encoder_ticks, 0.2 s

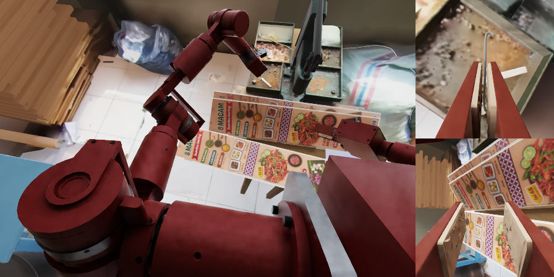R joints -1 80 13 -120 13 70 109, 314 17 825, 49 65 -58, -2 -65 -76, 27. L joints -18 84 -40 -47 -69 68 32, 594 186 730, 18 -54 -82, -86 -50 13, 2. Camera 27 244 1387, 37 14 -92, 16 -98 -8
2035,2953,2194,678,2195,2850,3293,27,1849,3008,1598,1515,1262,2819,2409,2

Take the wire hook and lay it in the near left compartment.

2035,2953,2194,678,2195,2850,3294,28,1812,3057,1641,1626,1285,2781,2493,0
